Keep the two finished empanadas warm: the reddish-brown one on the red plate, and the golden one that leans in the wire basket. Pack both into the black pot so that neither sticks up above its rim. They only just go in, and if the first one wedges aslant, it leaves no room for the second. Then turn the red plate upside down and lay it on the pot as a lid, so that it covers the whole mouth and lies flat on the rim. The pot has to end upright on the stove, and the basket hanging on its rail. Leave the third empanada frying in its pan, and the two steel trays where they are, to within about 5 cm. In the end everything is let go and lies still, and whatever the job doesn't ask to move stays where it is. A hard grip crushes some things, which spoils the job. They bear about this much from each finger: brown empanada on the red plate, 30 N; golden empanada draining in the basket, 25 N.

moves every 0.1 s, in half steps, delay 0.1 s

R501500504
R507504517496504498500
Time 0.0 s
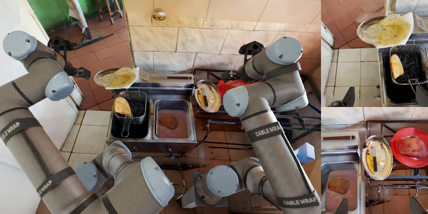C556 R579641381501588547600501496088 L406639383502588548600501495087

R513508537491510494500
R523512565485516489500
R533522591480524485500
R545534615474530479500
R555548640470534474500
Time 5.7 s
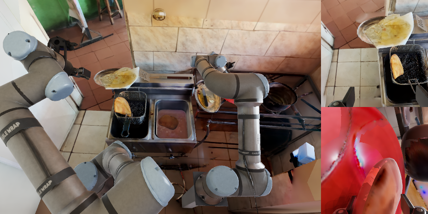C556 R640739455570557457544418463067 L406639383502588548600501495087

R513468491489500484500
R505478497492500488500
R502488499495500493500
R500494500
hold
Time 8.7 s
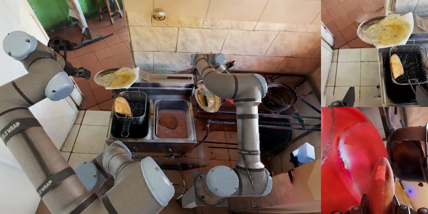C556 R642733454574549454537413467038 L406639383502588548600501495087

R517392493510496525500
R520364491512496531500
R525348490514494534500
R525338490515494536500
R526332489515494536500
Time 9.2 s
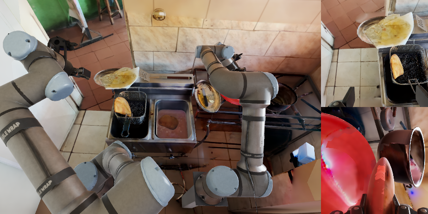C556 R645717453568560458548420464038 L406639383502588548600501495087

R525336490515494536500
R523340491514494534500
R520362491513496530500
R519382492511496526500
R513420494507498517500
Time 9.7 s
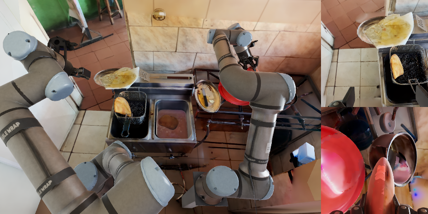C556 R648693452557574465562433460038 L406639383502588548600501495087

R509450496505498511500
R505472497502498506500
R503486498
R502494499
hold
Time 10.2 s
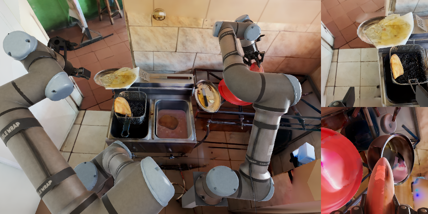C556 R649685451553578467567438459038 L406639383502588548600501495087

hold
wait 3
R527500494502502503500
R594500474505506511500
R680496444510508522500
R755492412516510528500
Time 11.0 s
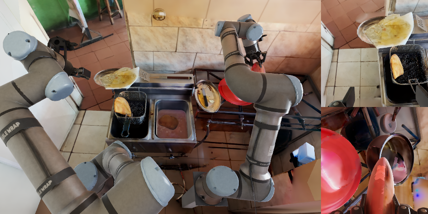C556 R653685450551580468568440458038 L406639383502588548600501495087

R720496421513508523500
R728494409515508521500
R687494420514506517500
R636496440511504512500
R589498460507502507500
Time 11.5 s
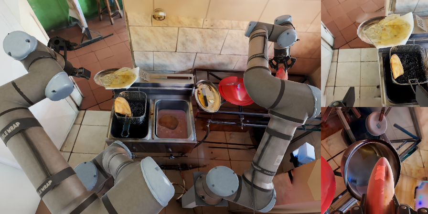C556 R686683438539587472572452451038 L406639383502588548600501495087

R549502479
R523504491
R511506498
R504506499
R503506501
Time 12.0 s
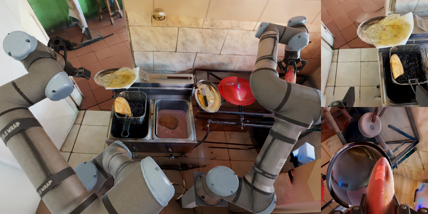C556 R695682434537589474573454449038 L406639383502588548600501495087

R500504500
hold
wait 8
R504510499
R507520500
R510532500
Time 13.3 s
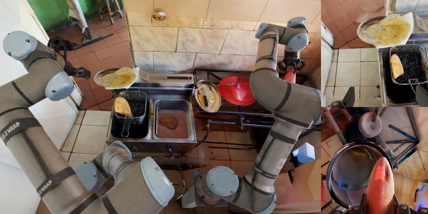C556 R695683434537589474573454449038 L406639383502588548600501495087

R513536501
R514544500499500498500
R514546500
R516548499
R517550500
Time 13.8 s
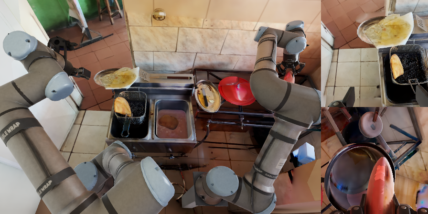C556 R696688434538589474573454449038 L406639383502588548600501495087

R517550500499500498500
R517552500
R514544500
R513544498499500498500
R513544498
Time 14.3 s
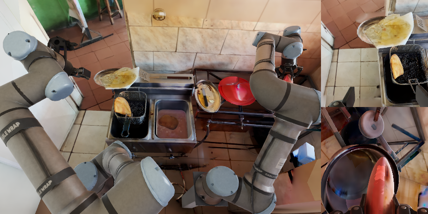C556 R698695434538588473573453449038 L406639383502588548600501495087

R515546497498500497500
R515548497
R518550498
R518550498
R518550498
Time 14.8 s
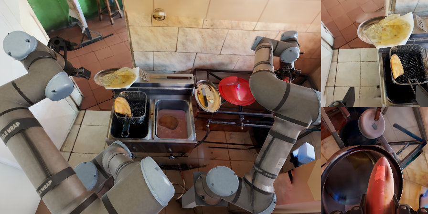C556 R700702434539588472572452450038 L406639383502588548600501495087

R513540498
R512538496
R512538496
R514538495499500498500
R514538495
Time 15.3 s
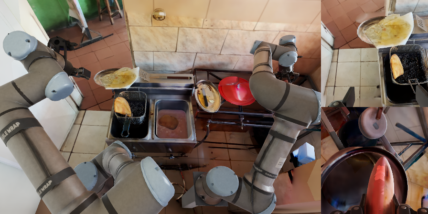C556 R702708434540588472572452450038 L406639383502588548600501495087

R511536495
R511534495
R509530496
R509528496
R509526496
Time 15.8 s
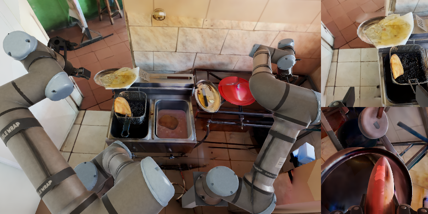C556 R703712433540587472571451450038 L406639383502588548600501495087

R509524496
R508518497
R508516497
R506516498499500498500
R506516498
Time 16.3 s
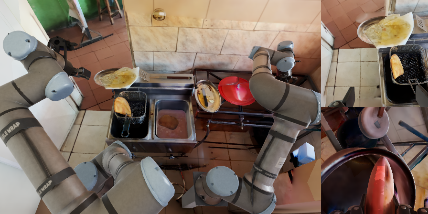C556 R704715433540587472571451450038 L406639383502588548600501495087

R506516498
R505514497
R505514497
R505512497
R505512497
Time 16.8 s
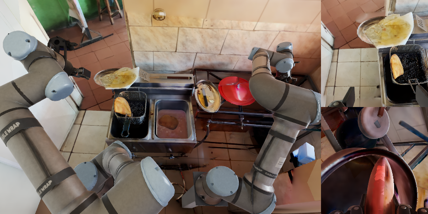C556 R705717432541587472571450450038 L406639383502588548600501495087

R504512499
R504512499
R504512499
R504512499
R505510497
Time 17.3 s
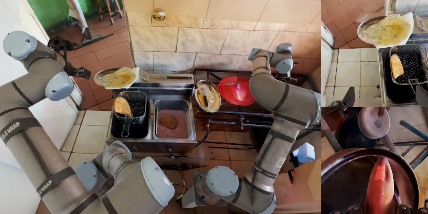C556 R705718432541587472571450450038 L406639383502588548600501495087

R505510497
R505510497
R505510497
R503510498
R503508498
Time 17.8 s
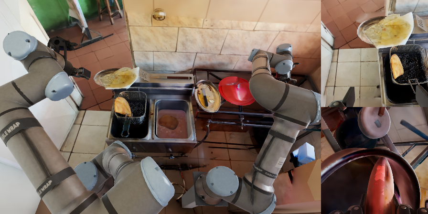C556 R705719432541587472571450450038 L406639383502588548600501495087

R503506501
R503504501
R503504501
hold
hold
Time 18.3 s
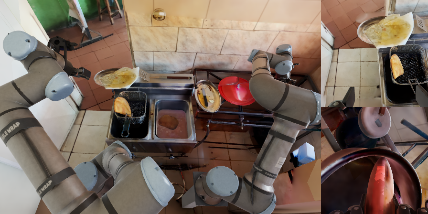C556 R706720432541587471571450450038 L406639383502588548600501495087

hold
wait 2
R494498499501500502529 L501488502
R488496501502500503529 L502476503
R483496500503500505529 L503464505
R481496501505500507529 L502462506
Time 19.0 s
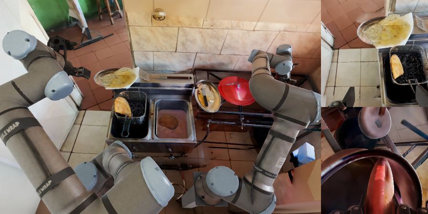C556 R706720432540587472571451450042 L407638384501588548600501495087

R481492501505498507521 L502458506
R481494501503498505506 L503456508
R483494500503500505500 L503454508
R484494501 L503452508
R484494501503500505500 L503450508
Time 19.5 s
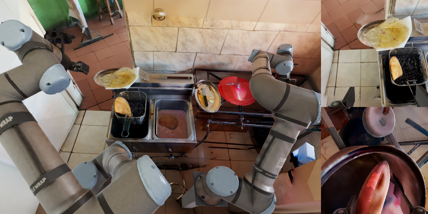C556 R703720432538589474573454449067 L407632385501588548600501495087

R484494501503500505500 L505450507
R486494500 L503458505
R486494500 L503458505
R486492500503500505500 L502458506
R484492501 L503456508
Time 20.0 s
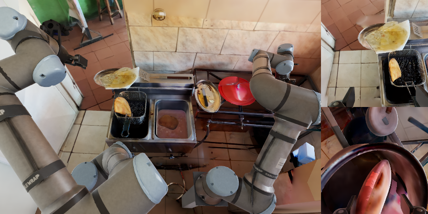C556 R702720432536590475574456449067 L407625385501588548600501495087

R484490501 L503452508
R484490501503498505500 L503452508
R484490501 L503450508
R484490501 L503450508
R487492502 L503462505
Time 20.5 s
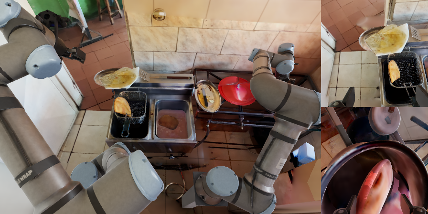C556 R700719432535591476575458448067 L408618386501588548600501495087

R487488502 L503462505
R487484502502498503500 L503462505
R487480502 L503458505
R487478502 L503454508
R485478503501496502500 L503452508
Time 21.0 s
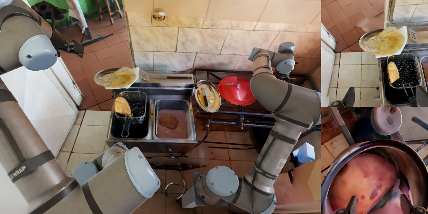C556 R699717433534591477575459448067 L408612387501588548600501495087

R485476503 L503452508
R485476503 L503452508
R487480502499496503500 L502462506
R479452505498492501500 L505432511
R471424508498488501500 L507400514
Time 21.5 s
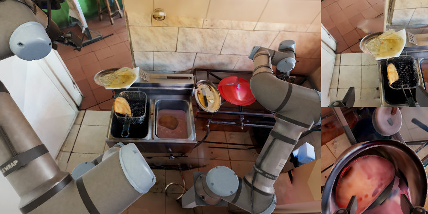C556 R697714433534592478576460450067 L409605388502588548600501495087

R462392509499482498500 L511370519
R457370508499480498500 L512348521
R451354502499478498500 L512344521
R447342497500476500500 L512346521
R445340494500476500500 L511368519
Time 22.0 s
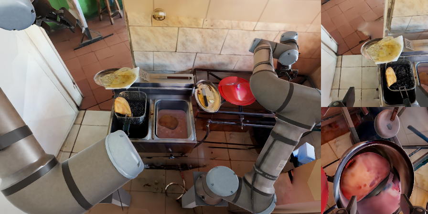C556 R692699434536591480580459457067 L410586391502588548600501495087

R446342491500478500500 L509388516
R457378491500482500500 L505424511
R468412493500488500500 L503452508
R478444493500492500500 L502474503
R485464496 L501488502
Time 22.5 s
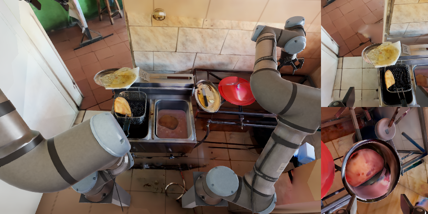C556 R685679433537591484584459465066 L411571393502588548600501495087

R491476497 L501494502
R492480498
R493484497
R493486497
R493486497
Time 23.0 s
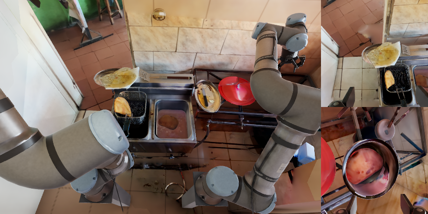C556 R684676433538591484585459466066 L412569393502588548600501495087

R494488499500498500500
R494488499
R494488499
R494488499
R493486497
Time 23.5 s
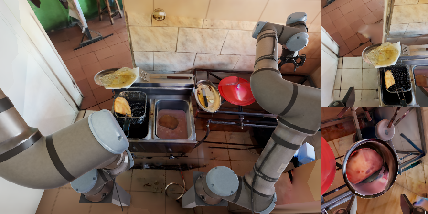C556 R684675433538591485585459467066 L412569393502588548600501495087

R493486497
R493486497500498500500
R494490499
R494492499
R494494499
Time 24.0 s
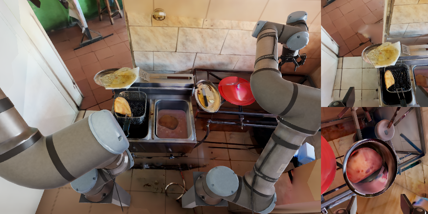C556 R683674433538591485585459467066 L412569394502588548600501495087

R497494499
R497496499
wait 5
R493502505500498500500
R478504518498490501500
R452508536495480503500
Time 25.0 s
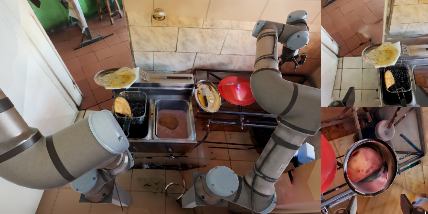C556 R683673433538591485585459468066 L412569393502588548600501495087

R418512561490466507500
R379518585487452509500
R340524605482438512500
R299530624477424513500
R259534634471410515500
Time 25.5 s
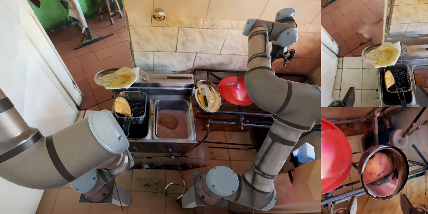C556 R669674443537592488591461487066 L412569393502588548600501495087

R305528605476428511500
R276532605475418513500
R245534602472408512500
R291530581478426510500
R248534581474412511500
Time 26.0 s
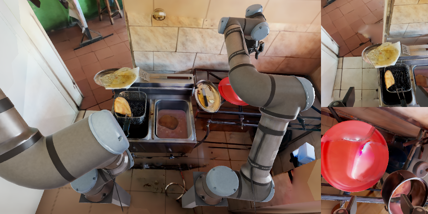C556 R636678460536593491590468531066 L412569393502588548600501495087

R207538575469400512500
R259532556475418510500
R214536551470404509500
R289526531477430506500
R238532525471412508500
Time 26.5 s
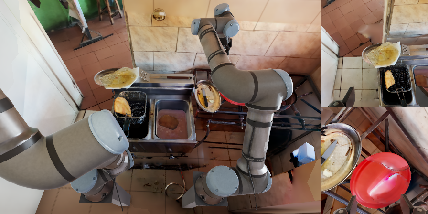C556 R597683470534594495567480572066 L412569393502588548600501495087

R300526516477434506500
R242532505471414508500
R301526501479434505500
R242532485473414506500
R300524485479434505500
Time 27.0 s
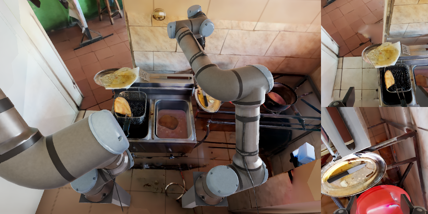C556 R562686473533594496533493594066 L412569393502588548600501495087

R243530465472414505500
R302524469478434503500
R248530448473414504500
R207536423469398504500
R258530431473414504500
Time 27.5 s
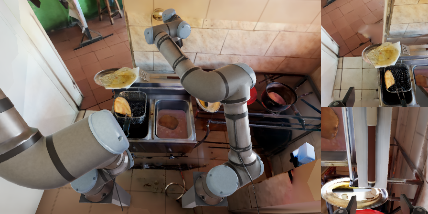C556 R528690468532595497493506600066 L412569393502588548600501495087

R227534403470402502500
R303526425477428501500
R273530399474416501500
R250532373470406502500
R297526392476424500500
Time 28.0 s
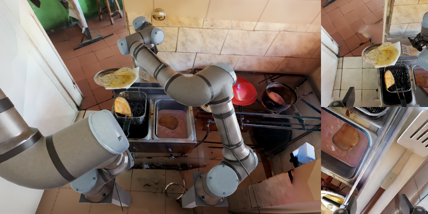C556 R491693456531595498450518584066 L412569393502588548600501495087

R281528369473414499500
R280530353472410498500
R328524380477428499500
R322526365474424498500
R329526358474426498500
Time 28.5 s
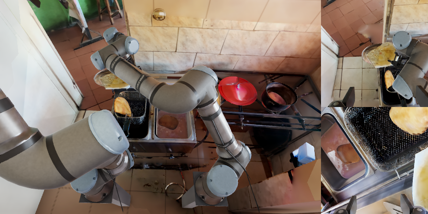C556 R458697436532595499419528551066 L412569393502588548600501495087

R331526347474424498500
R341526347476426497500
R362524359479434498500
R390520382483446497500
R421516413486460497500
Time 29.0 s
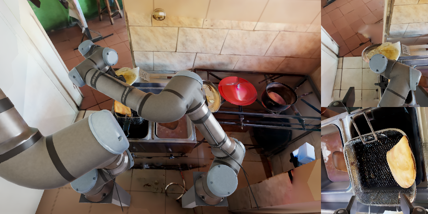C556 R434700415533594500407533514066 L412569393502588548600501495087

R451512444492474498500
R473508468494486499500
R486506483497492499500
R493506493
R497506495
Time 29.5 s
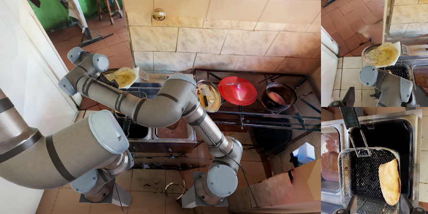C556 R427701406534594500406534500066 L412569393502588548600501495087

R499506498
R499506498
R500506500
R500504500
hold
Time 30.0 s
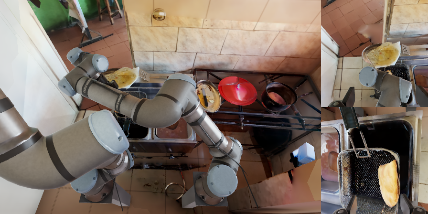C556 R426702406534594500406534499066 L412569393502588548600501495087

hold
hold
hold
R498510504501500497484
R496520508501500494484
R492532510500500490484
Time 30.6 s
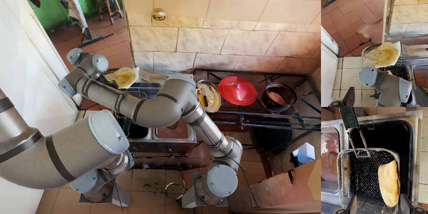C556 R426702406534594500406534499066 L412569393502588548600501495087

R490536514500500490490
R491534511500500490491
R491536511500500490500
R492536513500500490500
R492540513500500490500
